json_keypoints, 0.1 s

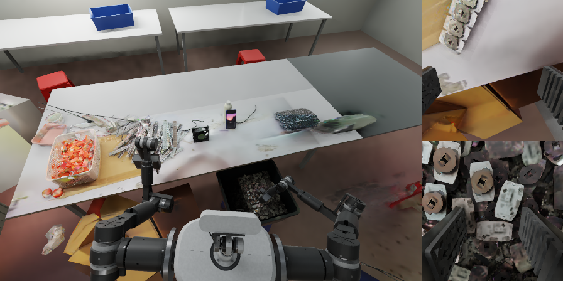R 494 -320 -226, 18 16 -97, 68 -73 0, 42. L 485 429 86, -2 -1 -100, -1 -100 1, 80. Camera -119 50 1163, 63 2 -78, 5 -100 2
{"right": {"points": [472.6, -339.4, -109.2, 472.6, -297.1, -225.7, 514.7, -342.3, -225.7]}, "left": {"points": [487.5, 430.4, 205.7, 485.0, 379.0, 86.4, 485.6, 479.0, 85.2]}}

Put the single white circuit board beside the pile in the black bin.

{"right": {"points": [472.3, -338.6, -98.8, 472.6, -296.8, -215.3, 514.0, -341.1, -215.3]}, "left": {"points": [487.5, 430.6, 205.7, 485.0, 379.2, 86.3, 485.6, 479.2, 85.2]}}
